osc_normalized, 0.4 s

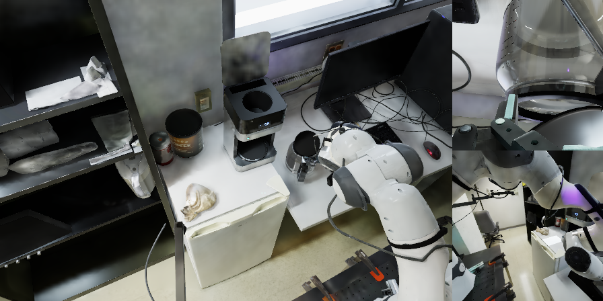R 682 -211 31, 72 -3 -70, -5 100 -9, 84. Camera 78 532 1267, 53 -26 -81, -44 -90 0

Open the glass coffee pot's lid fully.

[0.080, 0.022, 0.015, -0.004, -0.004, 0.367, -0.90]
